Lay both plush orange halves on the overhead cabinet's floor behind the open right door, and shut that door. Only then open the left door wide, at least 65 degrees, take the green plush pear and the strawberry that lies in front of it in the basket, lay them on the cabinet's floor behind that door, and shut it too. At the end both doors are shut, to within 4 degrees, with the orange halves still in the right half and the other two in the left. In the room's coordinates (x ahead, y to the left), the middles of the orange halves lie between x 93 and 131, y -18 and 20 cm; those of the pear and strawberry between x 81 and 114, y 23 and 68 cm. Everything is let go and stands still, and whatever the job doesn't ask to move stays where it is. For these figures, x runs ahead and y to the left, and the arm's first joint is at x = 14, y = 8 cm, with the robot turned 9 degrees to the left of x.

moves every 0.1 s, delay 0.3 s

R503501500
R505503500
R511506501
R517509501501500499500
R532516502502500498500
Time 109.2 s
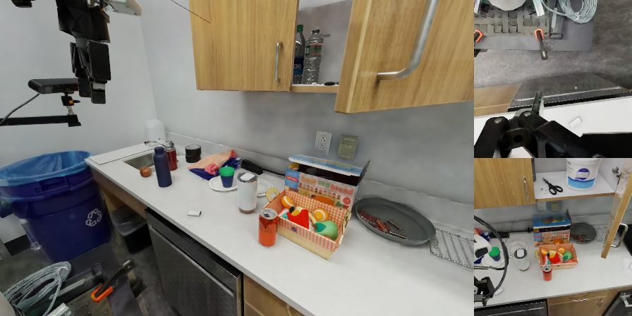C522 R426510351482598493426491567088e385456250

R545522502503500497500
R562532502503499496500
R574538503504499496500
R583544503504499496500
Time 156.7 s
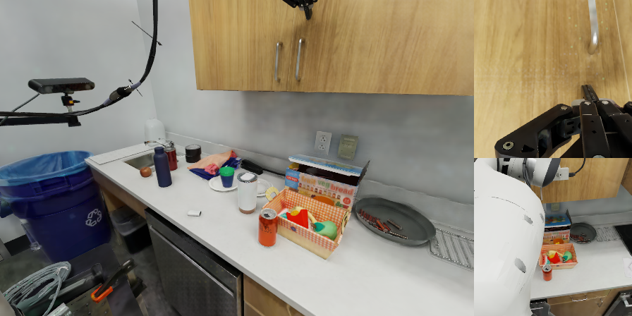C522 R551460404549562561422501562000e428448294

R498502501
hold
hold
hold
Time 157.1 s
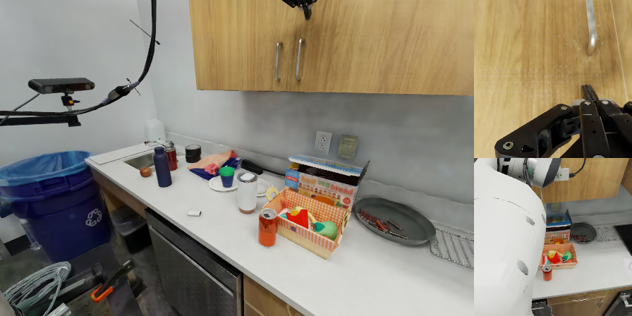C522 R550460404548563561421500562000e428448293

R502499499
R502499499
R502499500
hold
R496502496
R489504492500502500500
R475507485499504500540
R462510478500506501540
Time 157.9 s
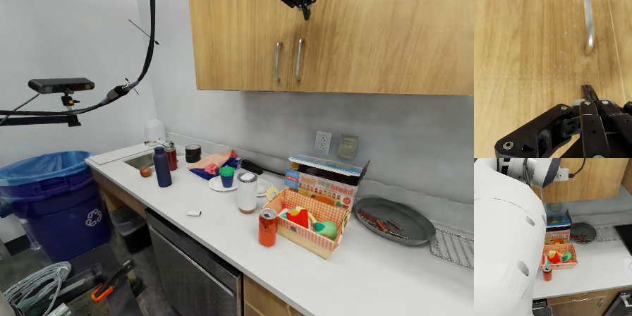C522 R550460404548562562421500561000e428448292

R449515481500507503540
R442520484501508503531
R445527496501508503519
R452532507500509503508
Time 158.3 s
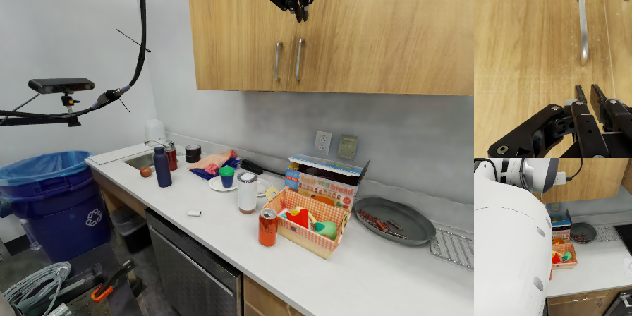C522 R544462402551563559423503564019e426447286

R473536514500509502500
R492536517500509502500
R513534517500508501500
R528532516499507500500
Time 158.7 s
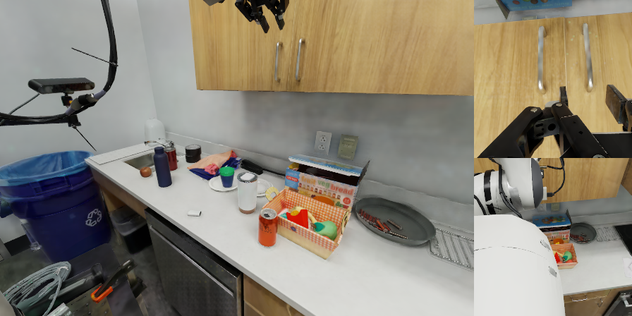C522 R526468403552564557426501567043e421446274

R535528516499507500500
R538526517499507500500
R536521516500506501500
R534516515501506501500
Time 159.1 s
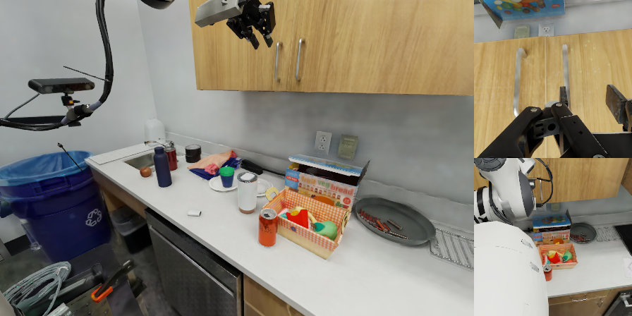C522 R522477408552564556427500568044e420446277

R531512513501505501500
R529510512500505501500
R526506509499504500500
R523503506499504500500
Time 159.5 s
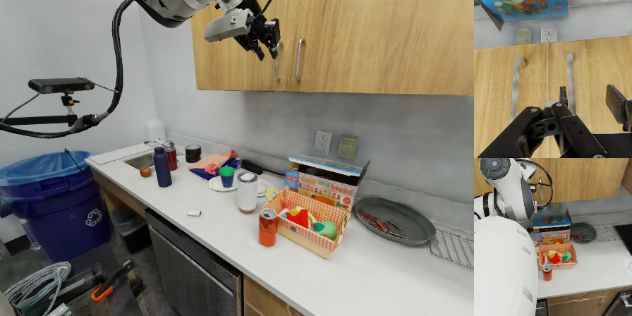C522 R526484411553564555428500569044e422446283

R521501505500504500500
R520501503500503500500
R520502503500503500500
R520502503499504500500
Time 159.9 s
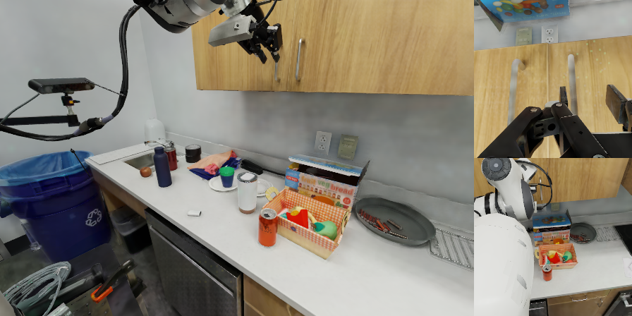C522 R528485413553565555428500570044e423446286

R518502503499503500500
R513502504
R507502503
R503501501
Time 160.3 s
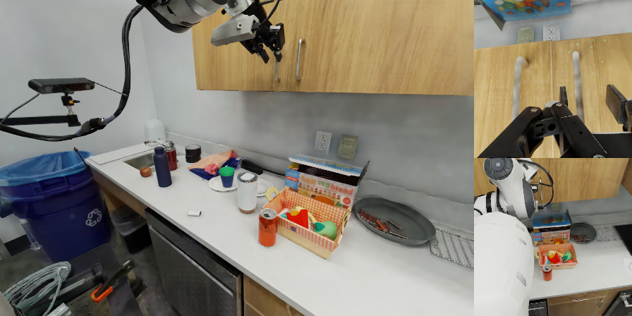C522 R531485413554564554429500571044e423447287

hold
R497499497
R497499496
R496500496
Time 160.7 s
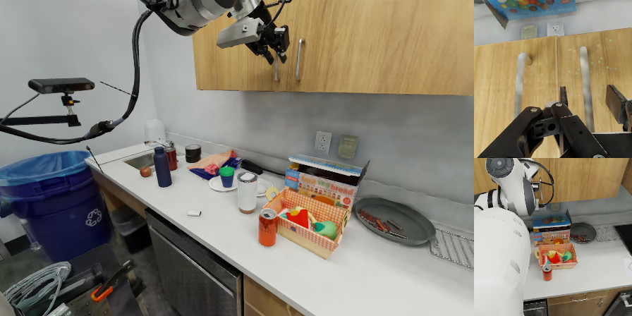C522 R534486415555564553431501572044e424447291

R496500497
R496500497
R496499497
R496499497
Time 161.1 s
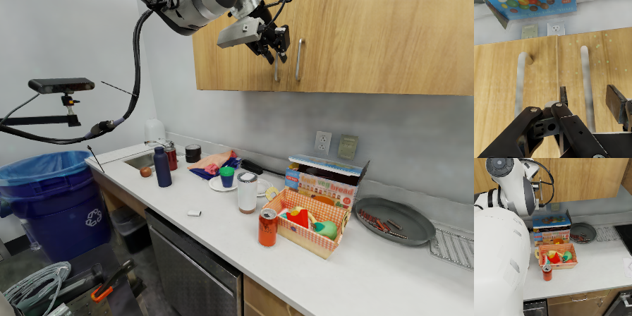C522 R534486415555565552431501572044e424447291

R496499497
R496500498
R497501499
R497503500
R497503500
R498502501
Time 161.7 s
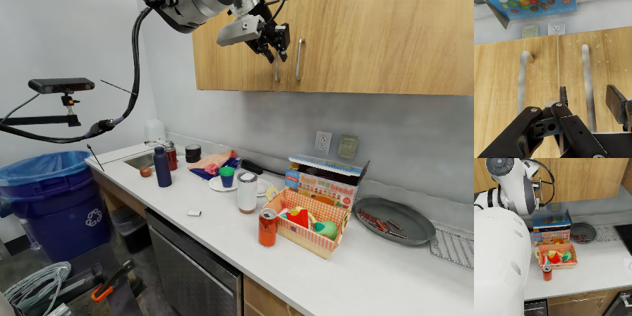C522 R534485414555565552431501572044e424447290

R498500501
hold
hold
hold
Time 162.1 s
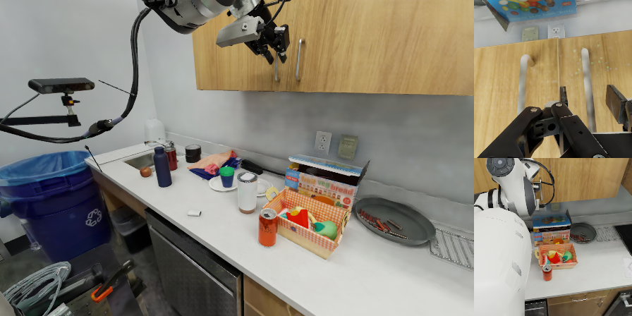C522 R533486414555565552431501572044e424447290

hold
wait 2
R501500501500500500460
R501500501500500500460
R501500501500500500460
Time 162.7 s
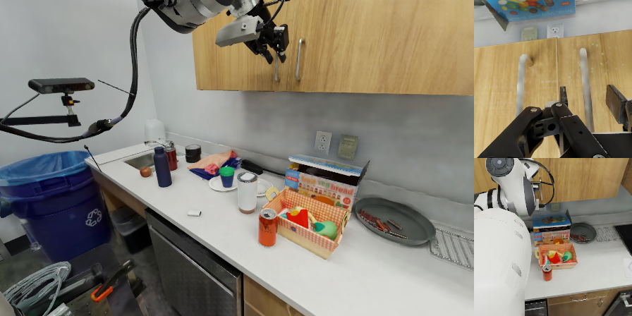C522 R533486414555565553430500572044e424447290

R501500501500500500472
R501500501500500500486
R501500500500500500491
R501500500500500500491
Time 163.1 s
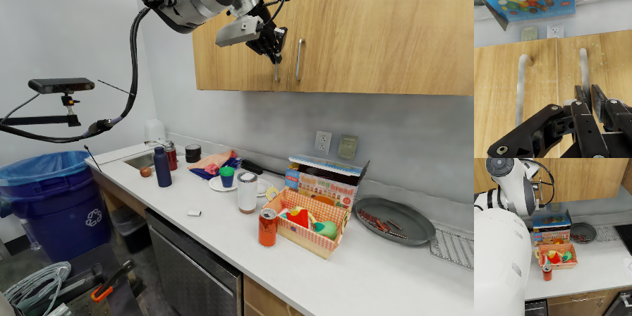C522 R533486414555565553430500572011e424447290

R501500500500500500491
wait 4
R497500496500501500491
R493500493500502500491
R484500484500504500491
R474500476500505500491
R461500465500507500491
R450501457500508500491
R436501450500510500491
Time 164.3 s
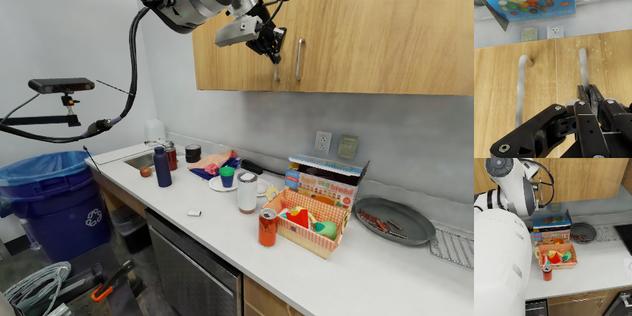C522 R532486413555565552431500573008e423447288

R426501446500511500491
R418500448500512500491
R413500451500512500491
R411500458501512499491
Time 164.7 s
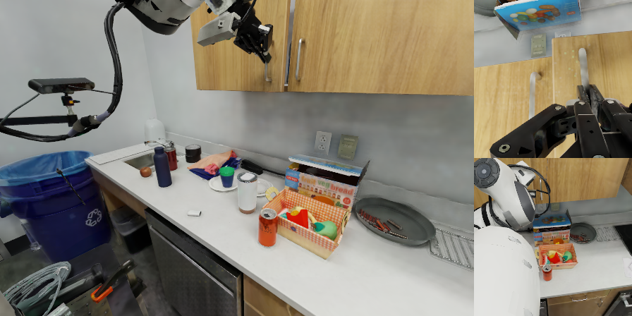C522 R522486403559565548437500578008e417446276

R412500464501512498491
R413500472502512497491
R414500478502512496491
R415500485502512496491
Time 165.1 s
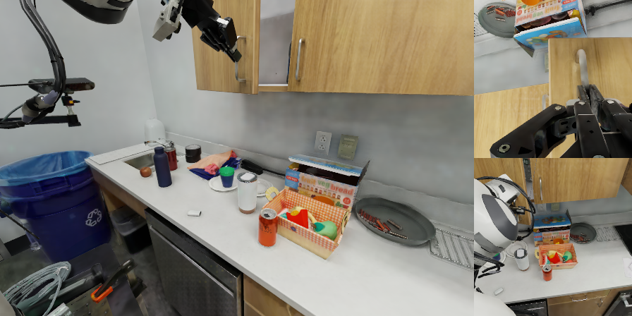C522 R499486389562567540446500584008e404449259

R417500490502513497491
R417500497503513498491
R418500501503513499491
R419500507503513499491
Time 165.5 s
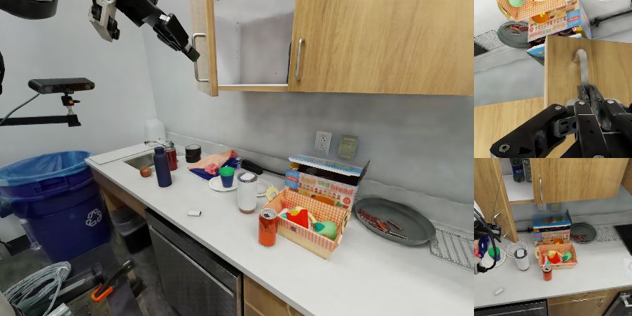C522 R474486382568566532456502590008e392455248

R421500511502513500491
R428499515502513501491
R436499517501513501491
R449499517500514502491
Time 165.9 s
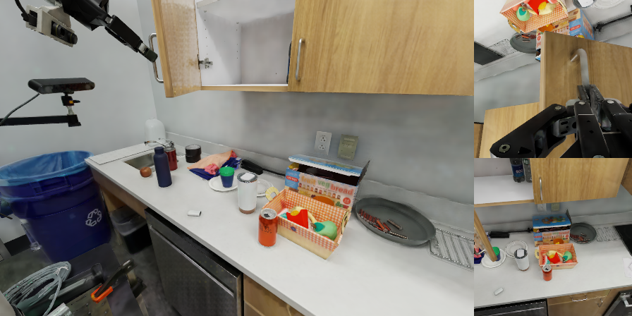C522 R448486381572564526465502594008e385458245

R458499516500514502491
R467499514500513502491
R472499513500511502491
R479499510501509502491
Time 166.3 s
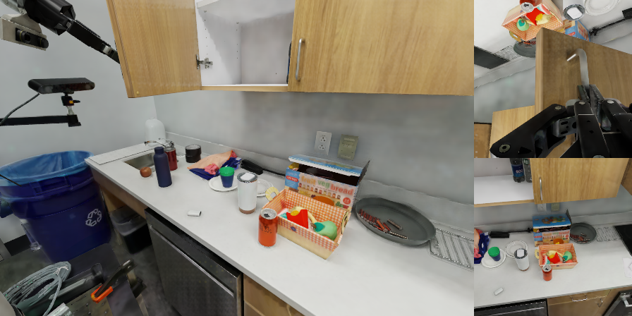C522 R427486385574563522472501596008e383457251

R485499508501508502491
R491499506501506502491
R495499504501506502491
R498499503502505502491
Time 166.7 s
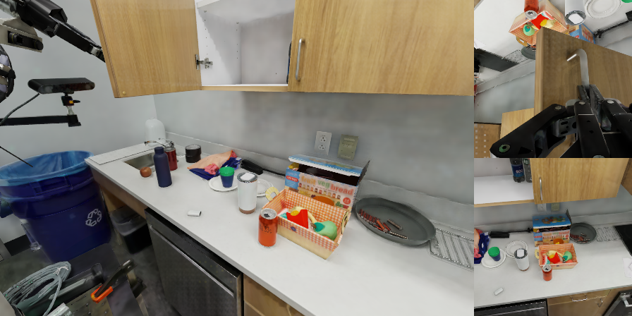C522 R419486388575564516478502597008e382455258

R499499502502505502491
R499499502502505502491
R499499502502505502491
R499499502502505501491
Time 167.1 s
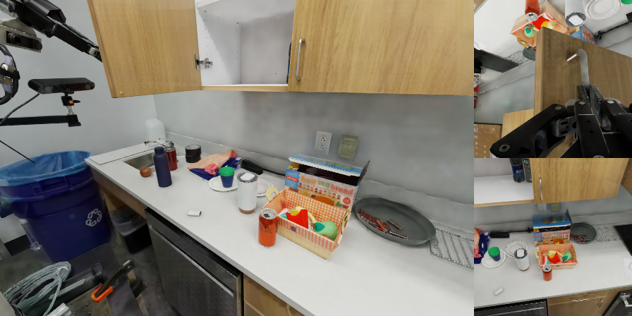C522 R417486389575564515479502598008e382454260

R500499502501504501491
R501499501
R502499501
R503499501
R503499501
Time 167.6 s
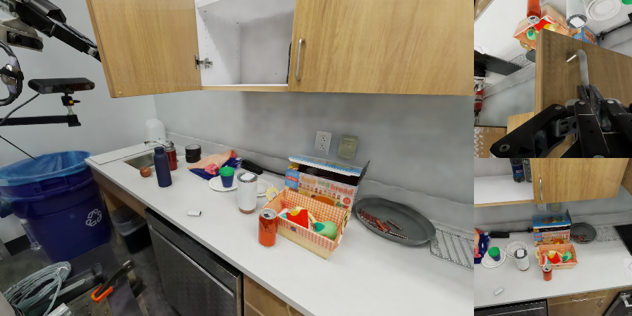C522 R416486389575565513482501598008e382454261

R503499501
R503499501
R503499501
R503499501
R503499501
R502499501
R502499501501500499529
R502499501501500499529
R502499501501500499529
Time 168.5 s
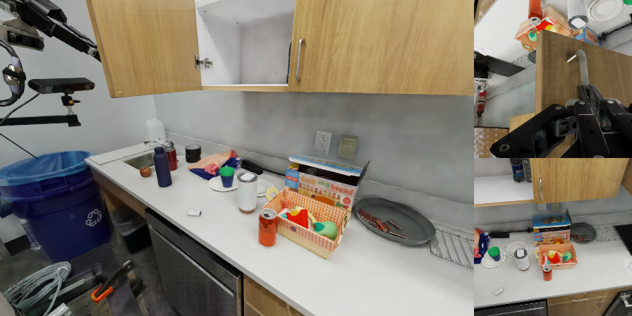C522 R416486389575565512483501599008e382453262

R501499501500499499519
R498499501500498499507
R497499501
R498499500
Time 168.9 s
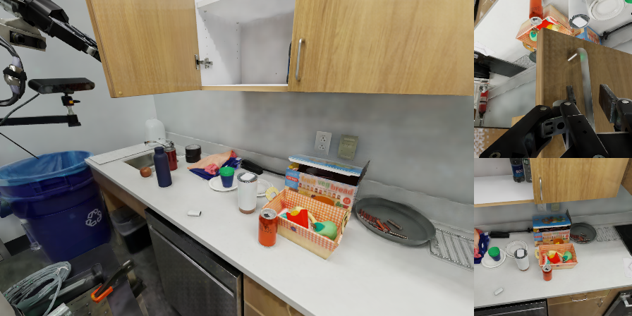C522 R417486389575565512484500599034e382453262

hold
hold
hold
R500499498
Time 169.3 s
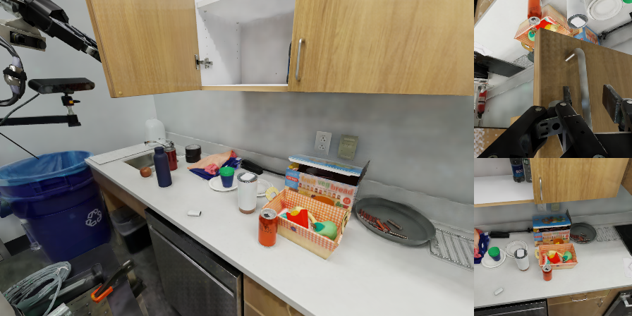C522 R417486390575565512484500599037e382453262

R500499498
R494499498
R489499497
R475500495
R464500493
R462503484499500503500
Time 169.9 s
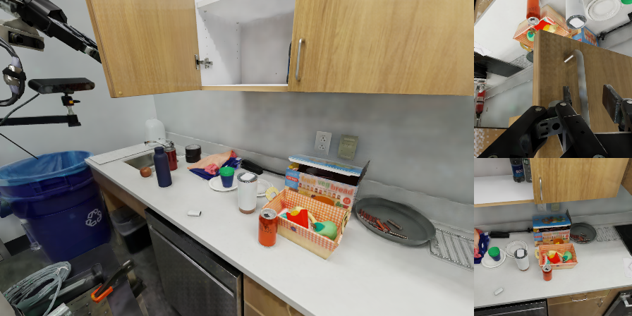C522 R416486390575565513482500598037e382453262

R464507476499499508500
R478515461497496515500
R491520449496493519500
R505528434494489524500
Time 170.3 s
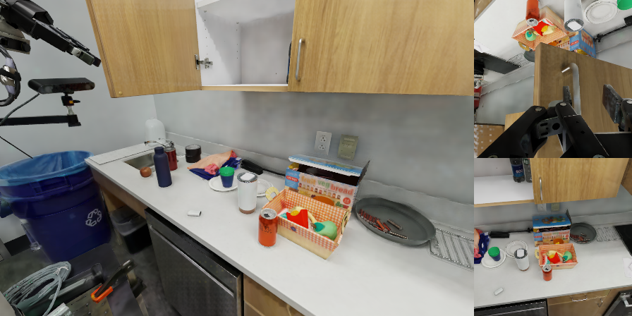C522 R407487388575565515479502598037e382454261

R513535425493486527500
R521541427493484529500
R527545431494484529500
R540551443497488522500
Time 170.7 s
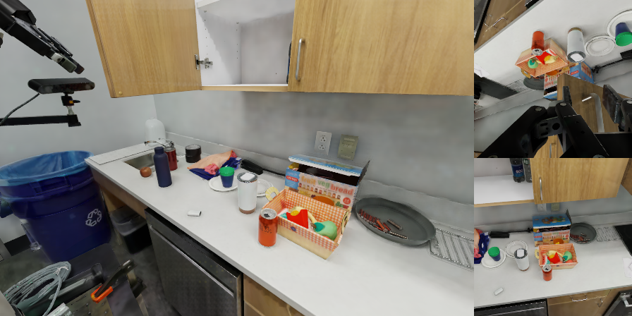C522 R403493376560578514472504596037e387456250

R549555453499493515500
R559558467500497510500
R565558477500499507500
R573554484500499505500
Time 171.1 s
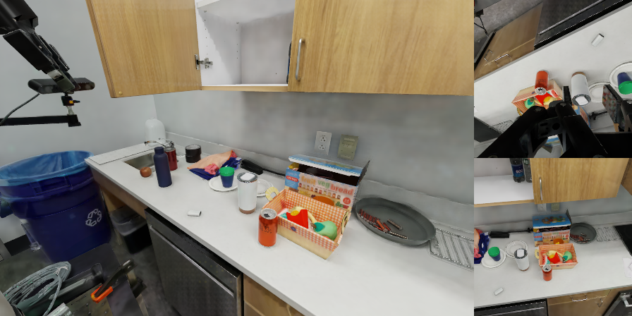C522 R415504357537592514458503591037e396464231

R580550487500500503500
R582548488499501502500
R582547489499501502500
R583546493498501502500
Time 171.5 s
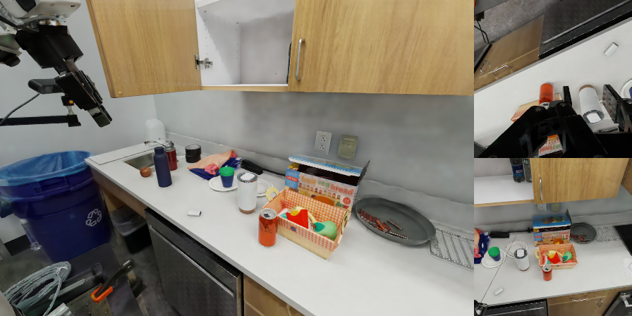C522 R434521351528595514455500590037e398471223

R584546497497501503500
R586546502495503503540
R589547506494504503540
R592546511494507500539
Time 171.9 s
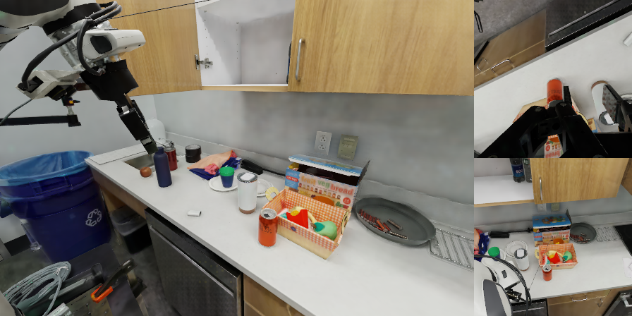C522 R457535349526595516455498589037e396468227

R596545514493510498527
R599543518493513496516
R600543520493513496500
R601542524493514495500
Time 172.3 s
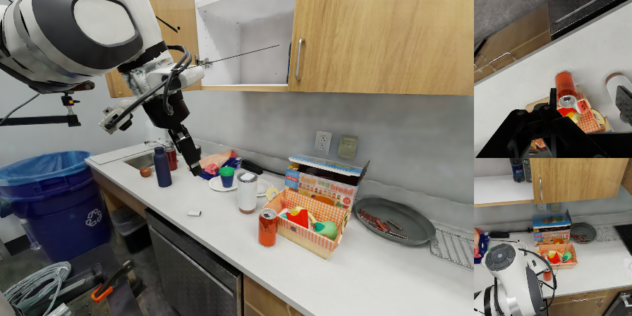C522 R480548350524596516457496590068e402456243

R601542526494515495500
R600542528494516495500
R598543530495516495500
R597543532497516496500
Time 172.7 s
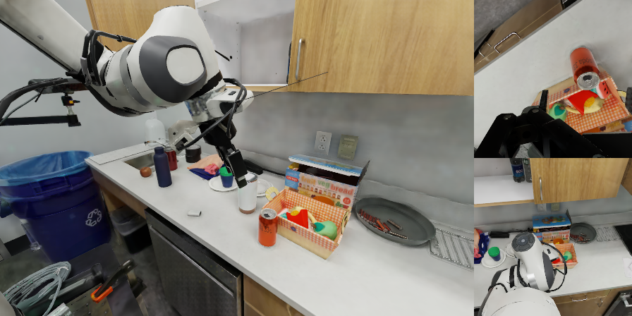C522 R505559356529595511466499594078e415447270

R597544533498516496500
R597544532498516496500
R597545532498516495500
R592544533499516496500
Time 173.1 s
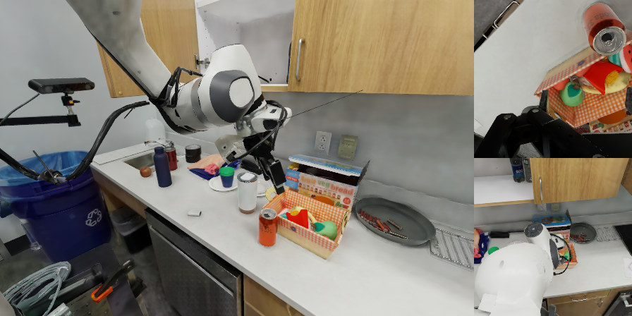C522 R530569364535594504478504597078e431450296

R588544533499515496500
R576543529500514497500
R566542525500514498500
R549542518499511501500
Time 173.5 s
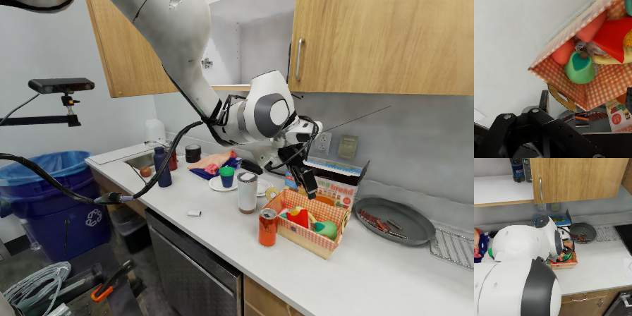C522 R556579372540592498490507599078e445462317

R535542513497509503500
R523542508496506505500
R515542504496506506500
R510536503498505506500
